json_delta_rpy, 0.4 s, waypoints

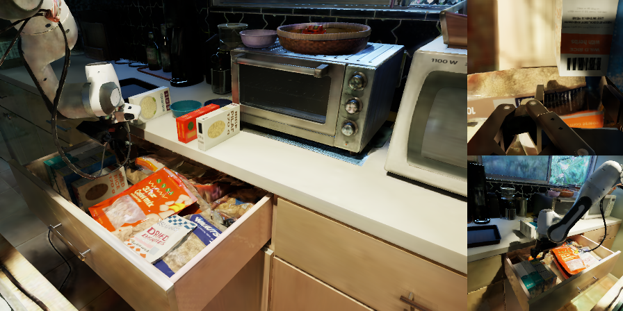R 542 273 136, 6 0 -100, 8 100 0, 64. Camera 31 -589 673, 69 53 -49, 60 -80 -3

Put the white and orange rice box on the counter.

{"arm": {"position": {"x": -52.7, "y": 9.8, "z": -11.6}, "rotation": {"roll": -0.3, "pitch": -0.3, "yaw": -0.2}}}
